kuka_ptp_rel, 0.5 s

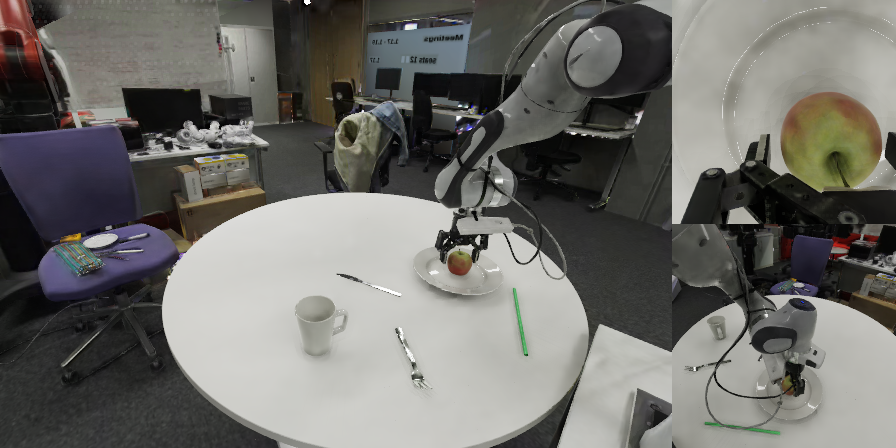R joints -15 34 -16 -116 18 148 -2, 507 -302 43, -1 2 -100, 66 75 0, 87. Camera 187 552 581, 62 -65 -44, -72 -70 0

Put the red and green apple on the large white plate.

PTP_REL {A1 2.17, A2 -7.92, A3 -2.86, A4 -1.45, A5 -3.58, A6 -6.21, A7 2.37}
GRIP(87.2)
